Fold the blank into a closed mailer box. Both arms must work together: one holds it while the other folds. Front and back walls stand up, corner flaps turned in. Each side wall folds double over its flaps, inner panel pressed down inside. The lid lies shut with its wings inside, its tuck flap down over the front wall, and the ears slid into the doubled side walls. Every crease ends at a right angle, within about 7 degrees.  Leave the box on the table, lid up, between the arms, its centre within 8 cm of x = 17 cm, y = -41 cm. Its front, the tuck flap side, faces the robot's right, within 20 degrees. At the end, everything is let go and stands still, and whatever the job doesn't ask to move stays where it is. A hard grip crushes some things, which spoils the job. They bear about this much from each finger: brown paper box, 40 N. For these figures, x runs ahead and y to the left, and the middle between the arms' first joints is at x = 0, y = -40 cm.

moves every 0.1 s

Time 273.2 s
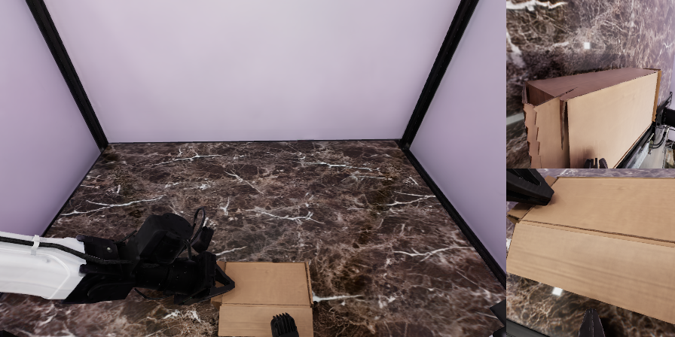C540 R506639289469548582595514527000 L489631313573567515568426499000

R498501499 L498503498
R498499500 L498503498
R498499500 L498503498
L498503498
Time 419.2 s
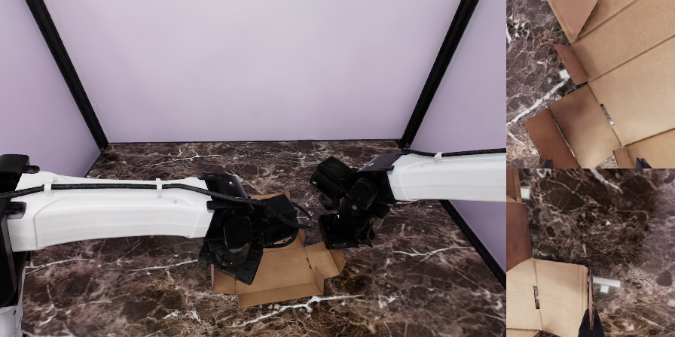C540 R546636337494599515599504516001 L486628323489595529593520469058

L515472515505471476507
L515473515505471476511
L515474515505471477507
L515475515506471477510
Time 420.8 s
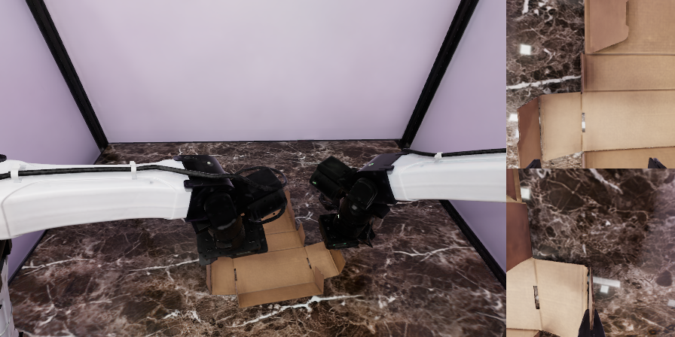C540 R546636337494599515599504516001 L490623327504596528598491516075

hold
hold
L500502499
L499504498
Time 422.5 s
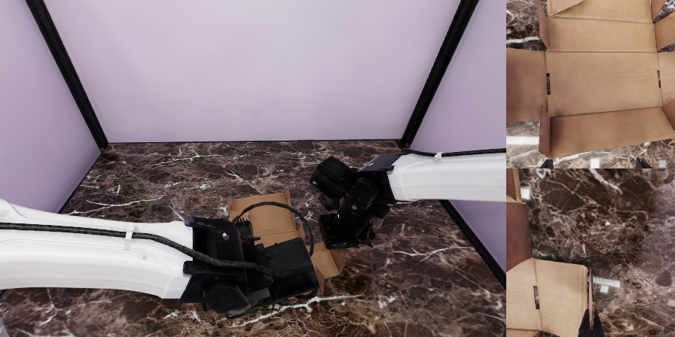C540 R546636337494599515599503516001 L502623310516587547597477510056

L528509489515491485492
L531517488515491485492
L531524487515491486492
L529524487514491487492
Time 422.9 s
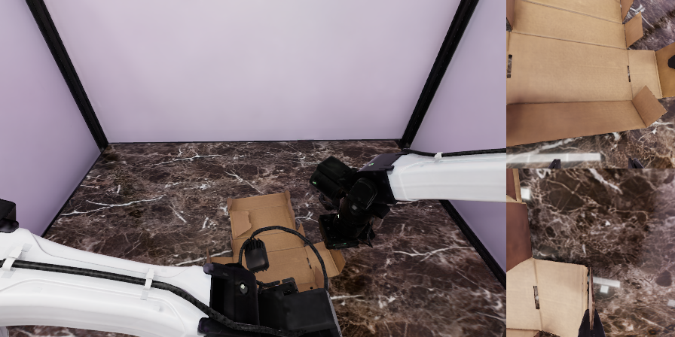C540 R546636337494599515599503516001 L512627304524577559592462511045

L518531494510493490492
L508537502507494493492
L501531507505495495492
L499529509503496497492
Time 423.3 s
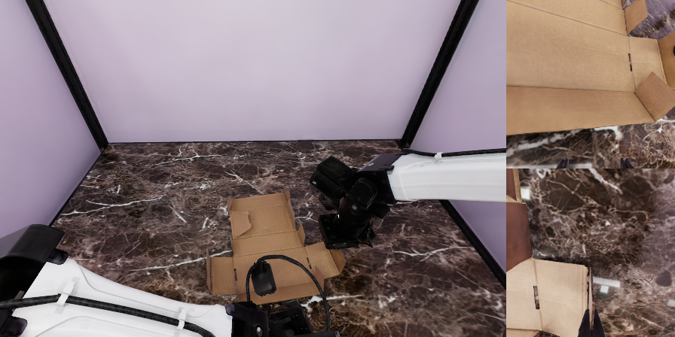C540 R546636337494599515599503516001 L516636302527572564590457511034

L499525510502497498492
L498518513502498498492
L495515517502498499492
L494510517502498500492
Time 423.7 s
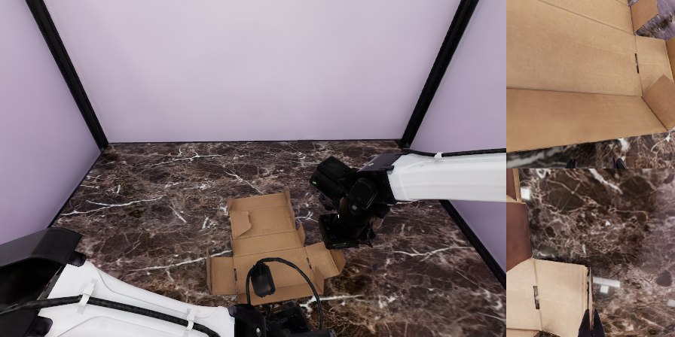C540 R546636337494599515599503516001 L516640305528571565588454512023

L494506515502499501492
L495502513502500502492
L494500512501500502492
L493498513501500502493
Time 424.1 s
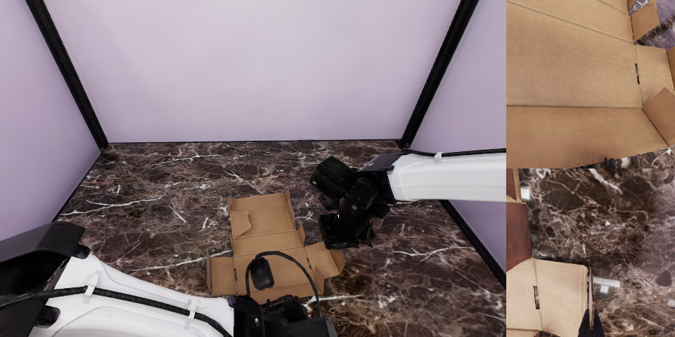C540 R546635338494599516599504516001 L516640308528570566588454513012

L493497513501500502495
L493495514501500502495
R501501498 L492494515500500501495
R501501497 L492493516
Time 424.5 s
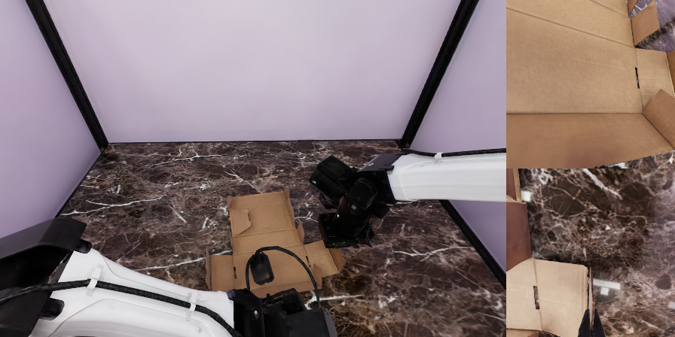C540 R546635338494598517599504515001 L516640311526570566588455512000

R501501497 L493492514
R501501497 L495491508
R500501498 L496492506
L496493506
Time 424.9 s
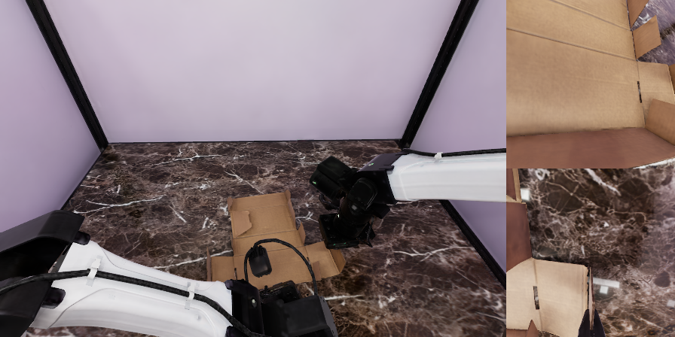C540 R546635338495599516599503515001 L515639313526570567589456513000

L496494506
L496494506
L497494504
L498494503
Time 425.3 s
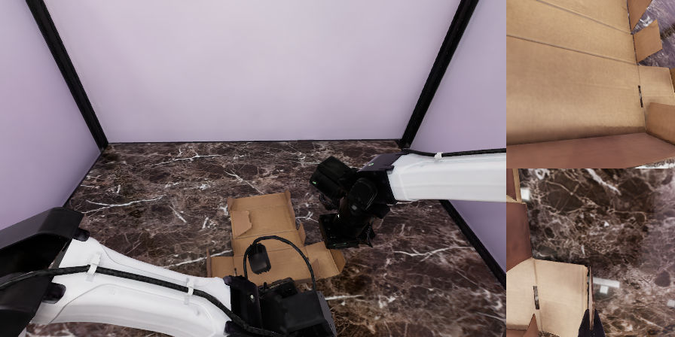C540 R546636338494599516599503515001 L514639315525570567589456512000

L498494502
L498494502
L498494502
L498494502
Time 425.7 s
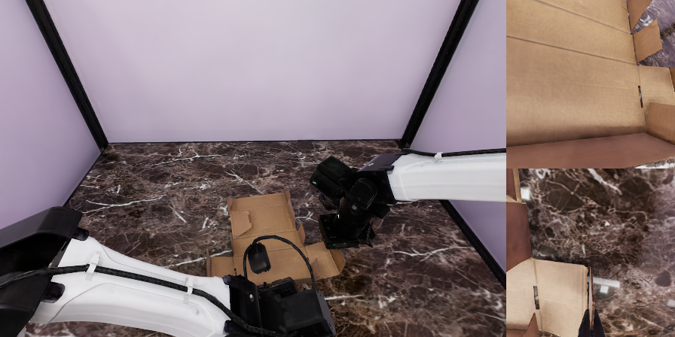C540 R546636338494599516599503516001 L514639315526570566589456512000

L498494502
L500496501
hold
hold
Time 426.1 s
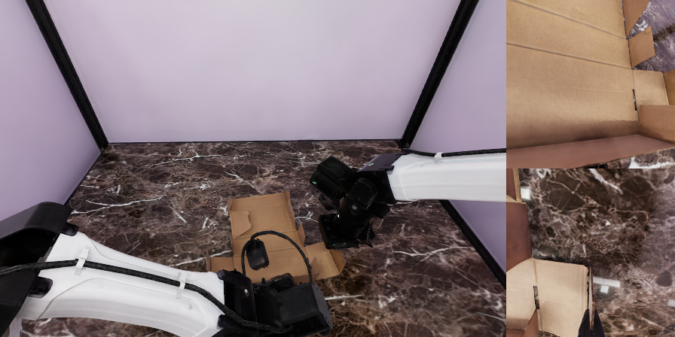C540 R546636337494599515599504516001 L514637315527570566588454512000

L499503499
L499503499
L499503499
hold
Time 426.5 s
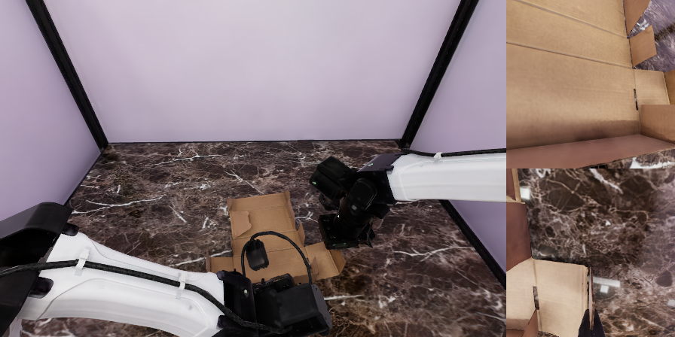C540 R546636337494599515599503516001 L514637315527570566588454512000

hold
L500501500
L500501501
L500501502
L499501503
L499501503
L500501502
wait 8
L500501501
L500501502
L499501503
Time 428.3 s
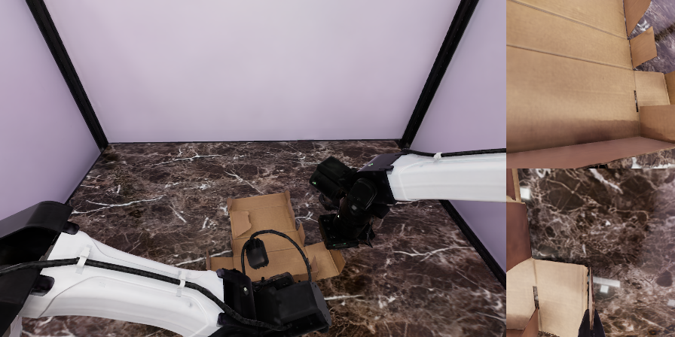C540 R546636337494599515599503516001 L514637316527570566588454512000

L499501503
L499501502
hold
hold
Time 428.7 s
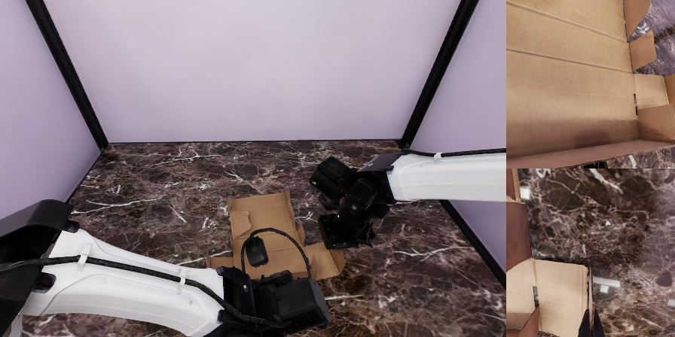C540 R546636337494599515599503516001 L514637317527570566588454512000

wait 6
L501500496
L502500492
L502483489
L502466487
L490457498495501506510
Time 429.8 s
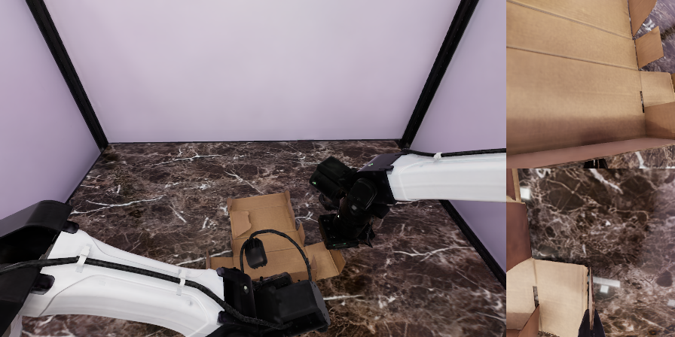C540 R546636337494599515599503516001 L512636316525572565590458512001

L482448510490503508510
L475458525488503510522
L471474536487504512514
L475491532488504512509
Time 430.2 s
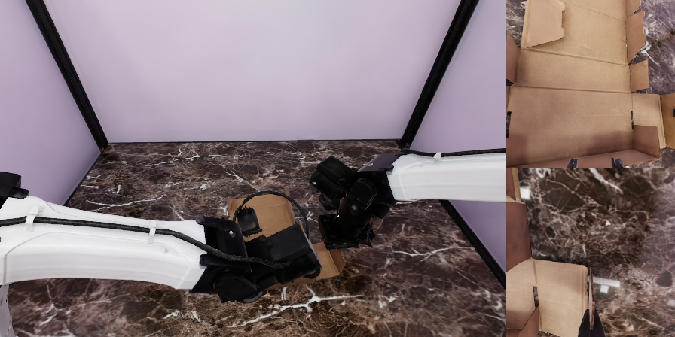C540 R546636337494599515599503516001 L507625325520579558592465516023

L478499528488506513514
L482499526488507512514
L487498525489507511509
L484503530488506512514
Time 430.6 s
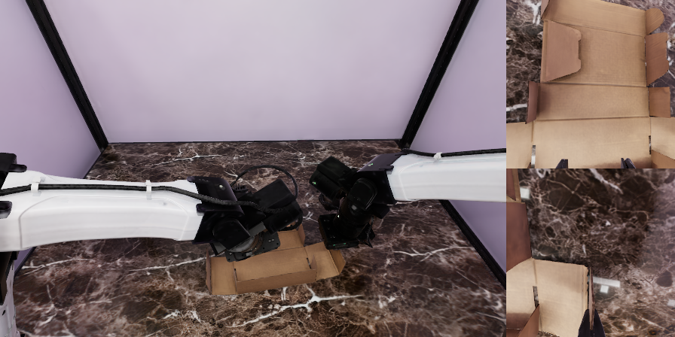C540 R546636337494599515599503516001 L501623336514586550595474517039

L482507530487506513514
L483507526487506512509
L484511528488505512513
L486515528488505512513
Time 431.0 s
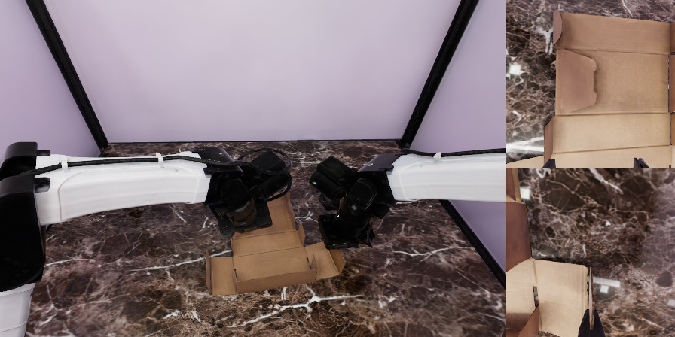C540 R546636337494599515599504516001 L496625347507591541597485517058

L488518527489505512508
L490517518491504510500
L489514513492503509512
L492509510493503508512
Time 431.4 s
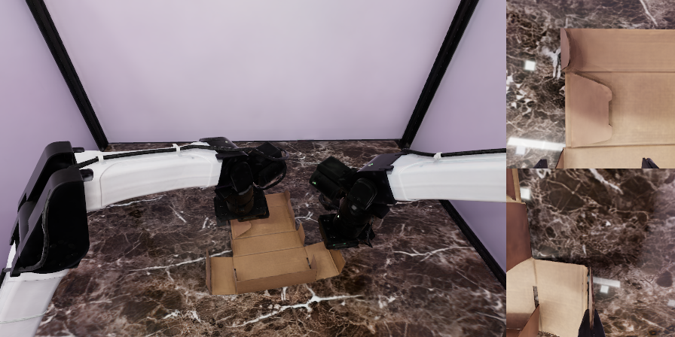C540 R546636338494599515599504516001 L492630355499594534599495516069

L495506513494502506508
L494507513494501506500
L492509509494501506500
L494507505494501506500
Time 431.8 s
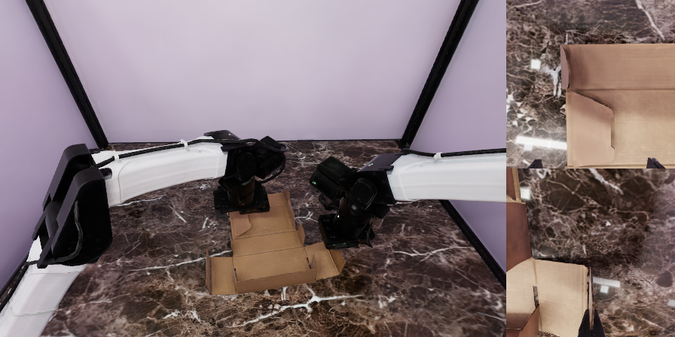C540 R546636338494599515599504516001 L491632361496595531599499515073

L495506503495501505500
L496505503496501504500
L495505503496501504500
L495505504496501504500
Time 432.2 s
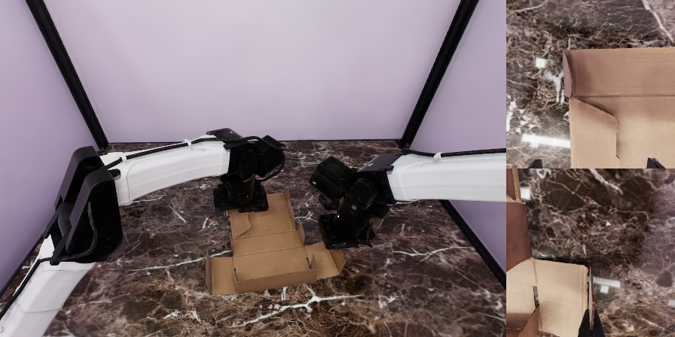C540 R546636338494599515599504516001 L490633363493596528599502514073

L497503503496500503500
L498503500497500502500
L498503497497500502500
L499502496498500502500
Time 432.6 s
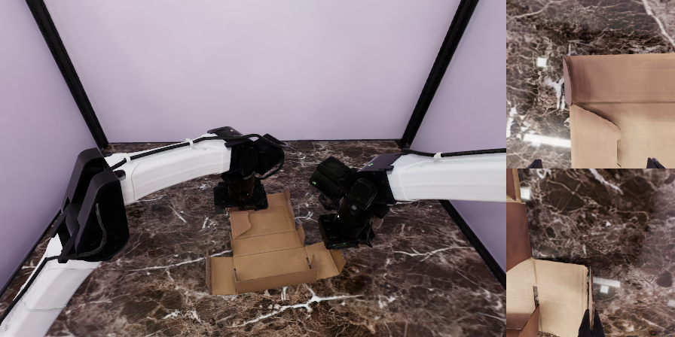C540 R546636338494599515599504516001 L490633364493596528599503514073

L499502496
L499502497
L499502497
L500501498
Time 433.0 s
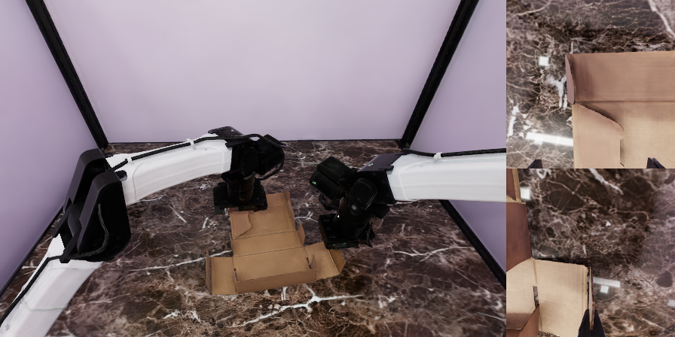C540 R546636338494599515599504516001 L489633363491596526599505514073

hold
hold
hold
hold
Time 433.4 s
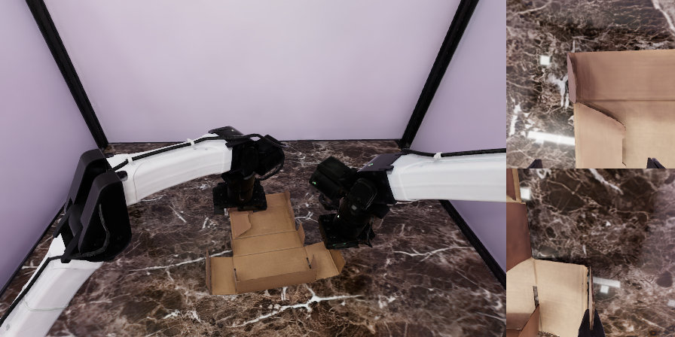C540 R546636338494599515599504516001 L489633363491596526599506514073

hold
L492500512498500498495
L483500524497500496495
L479500530497500495492
L478506532498500497492
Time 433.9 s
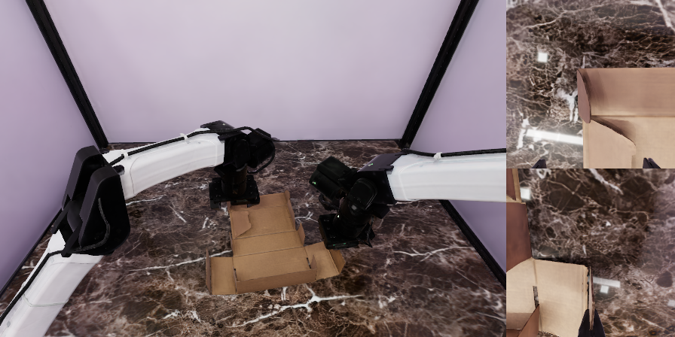C540 R546636338494599515599504516001 L484634369493597523599504516066

L487511529499501497492
L499511518500503498492
L504514511501504498492
L504513507501503498492
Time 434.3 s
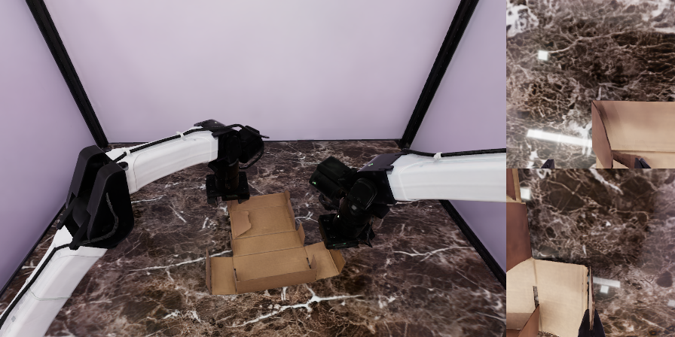C540 R546636338494599515599504516001 L481637374493597521599503516054

L503509507502502498492
L499509503501502499492
L494509501500502500492
L491507500500501500492
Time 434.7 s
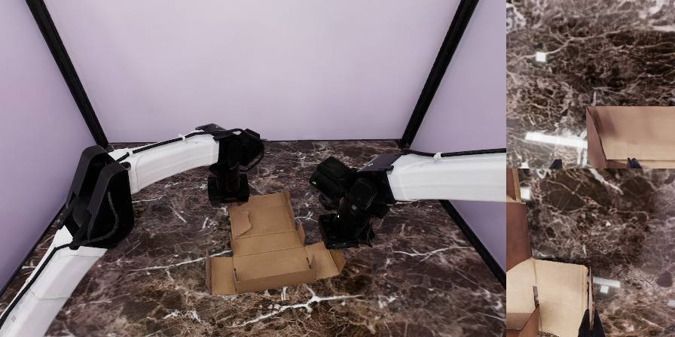C540 R546636338494599516599504516001 L481641374494598521599503515043

L491500501501501499492
L492493504503501498492
L494487505504501497492
L493485504504501497494
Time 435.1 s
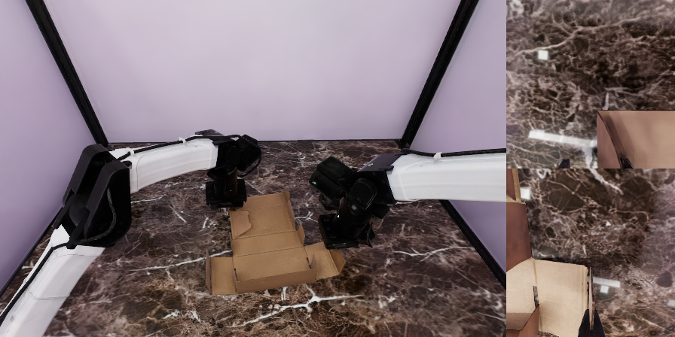C540 R546636338494599516599504516001 L480644373493598520599504514033

L493485504503500497500
L493485504503500498500
L494485504503500498500
L494485503503501498500
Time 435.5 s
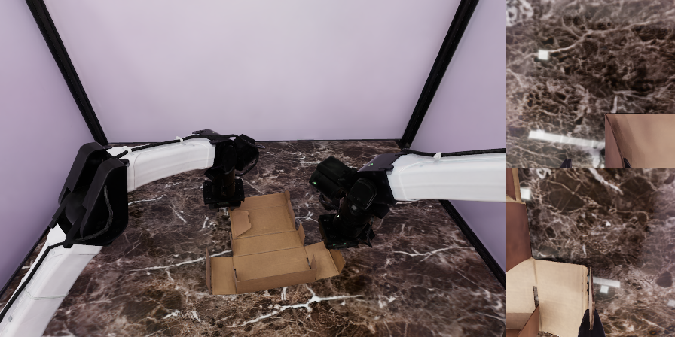C540 R546636338494599516599504516001 L478644374493598520599504515031

L495485502503501498500
L495485502503501498500
L496485503503500497500
L496485503503500497500
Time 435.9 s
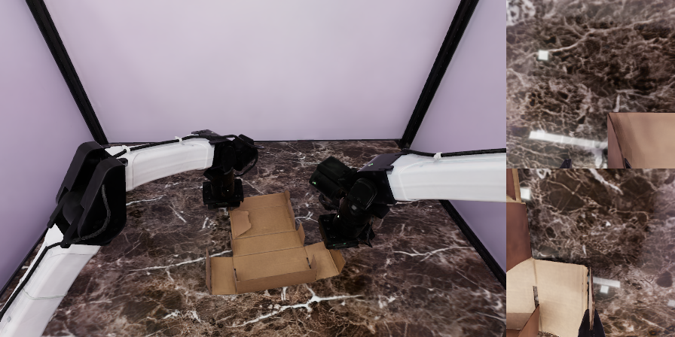C540 R546636338494599516599504516001 L478644374493598520599504514031

L496485503503500498500
L497485503503500498500
L498486504503500498500
L500489503503500498500
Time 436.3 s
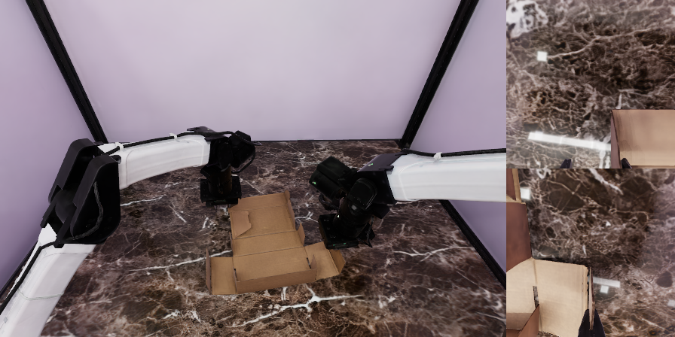C540 R546636338494599516599504516001 L477640374495598521599502515031

L500495502
hold
L500504500
L500504500
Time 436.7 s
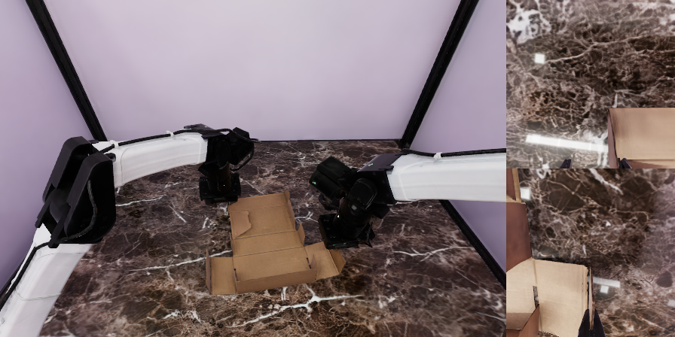C540 R546636338494599516599504516001 L477639375496597523599501515031

L500504500
L500503499
L500503499
L500503499
L499503499
L499503499
L499503499
L499503500
L499502500
L498502500
L498502500
L498502500
hold
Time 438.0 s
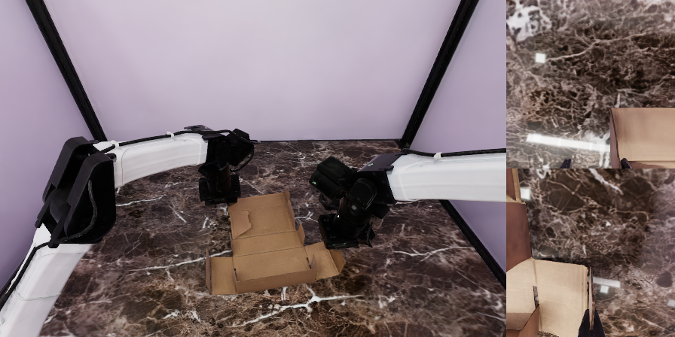C540 R546636338494599516599504516001 L477640374496597522599501515031

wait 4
L498500500
L498499500
L498499500
L498497500
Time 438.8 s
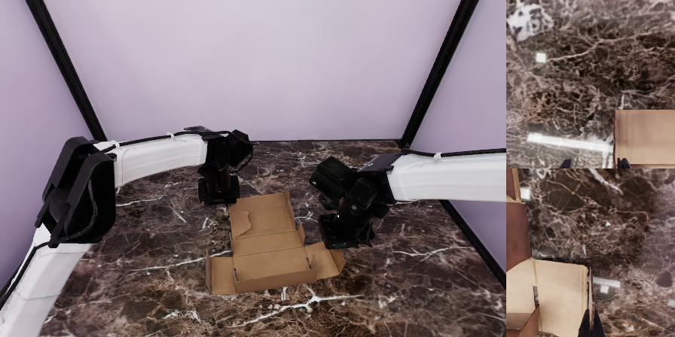C540 R546636338494599516599504516001 L476641374495597522599502515031

L499496500
L499496500
L500494501
L500493501
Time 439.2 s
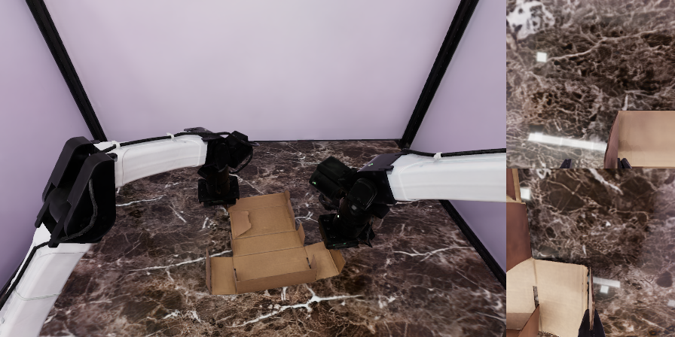C540 R546636338494599516599504516001 L476641374495598522599502514031

L500493501
L500493501
L501494501
L501494501
L501495500
L500498500
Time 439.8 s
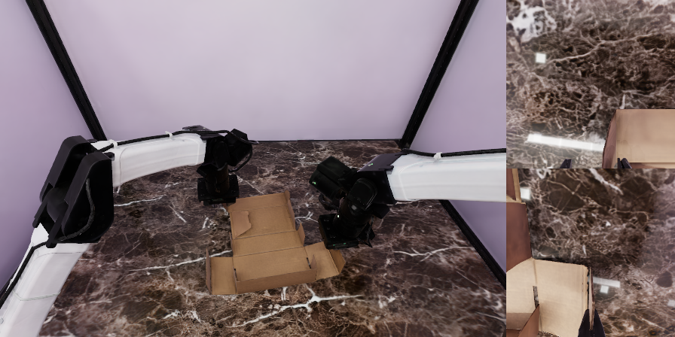C540 R546636338494599516599504516001 L476640374495597522599501515031

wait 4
L504503500
L508504501
L511504502
L515504502
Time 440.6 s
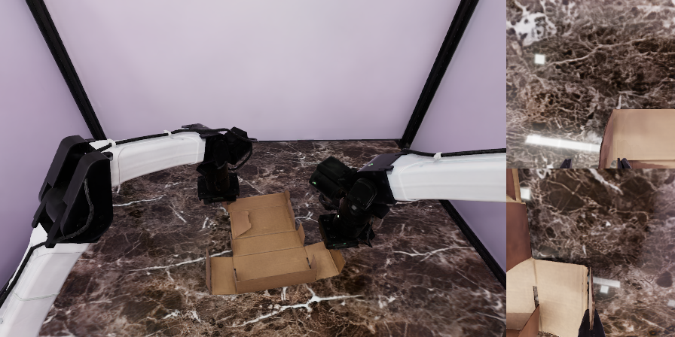C540 R546636338494599516599504516001 L477638375497597524599500515031

L514507502
L513514498497500502500
L512519495496500503500
L511519494496500503500
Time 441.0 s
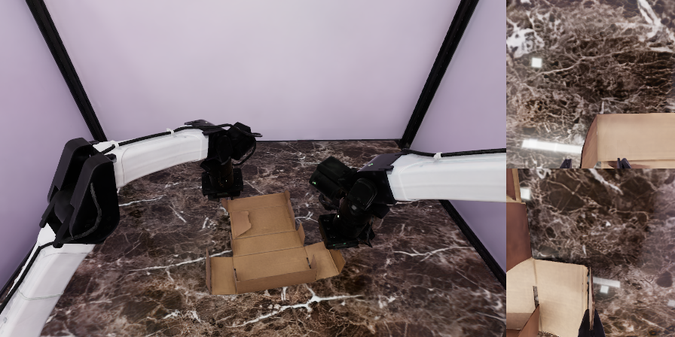C540 R546636338494599516599504516001 L479637377498597526599499514031

L511516494496500503500
L511514495496499502500
L511514495497499502500
L509516494496499503500
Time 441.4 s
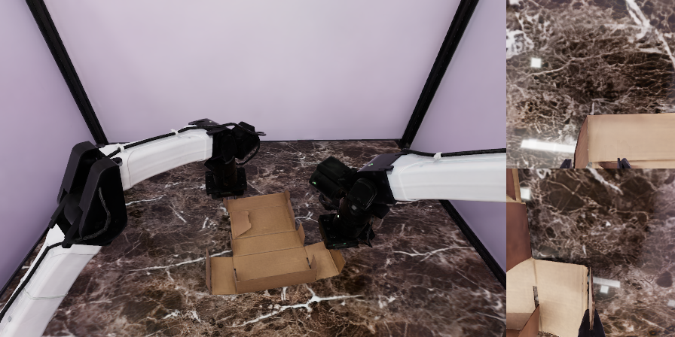C540 R546636338494599516599503516001 L481636378498597525599499514031

L508517493496499503500
L508516494497499502500
L505516493497499502500
L504516494497499502500
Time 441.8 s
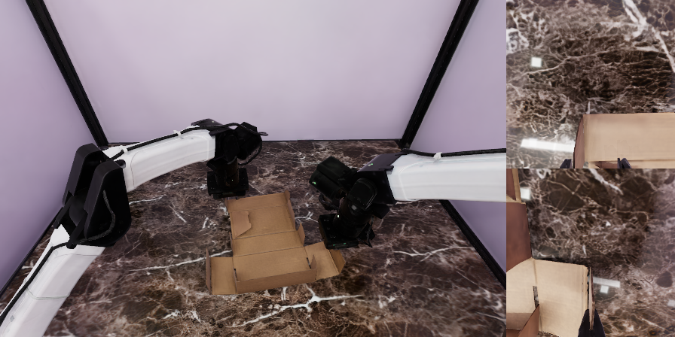C540 R546636338494599516599503516001 L482637378498597525599499514031

L504516494497499502500
L504516494497499502500
L504515494497500502500
L503511496498500502500
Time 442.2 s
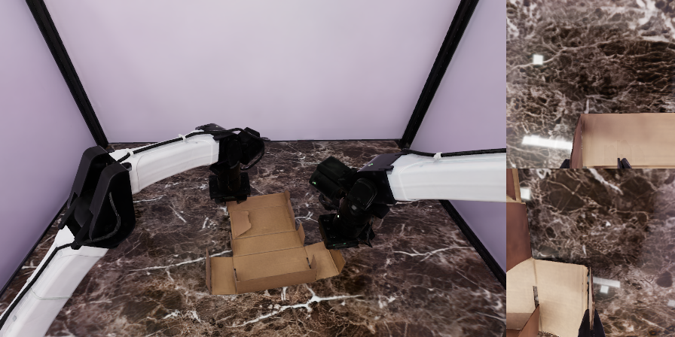C540 R546636338494599516599503516001 L483641376496597523599501514031

L502503499
L501497501
L500495502
L499497501
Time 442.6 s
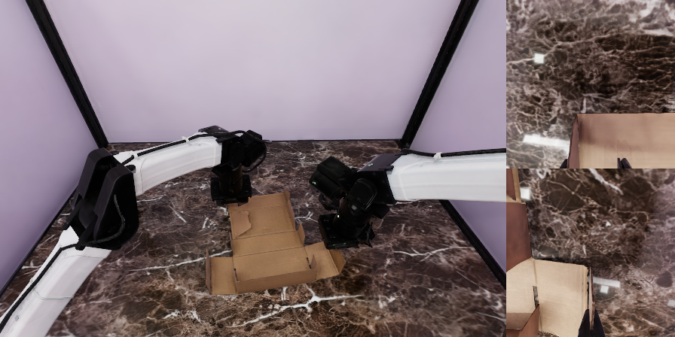C540 R546636338494599516599503516001 L484641376495597522599502514031

L499497501
L499497501
L500497501
L500498501
L500497501
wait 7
L501498501
L502498501
L502499500
L501502499
L500504498
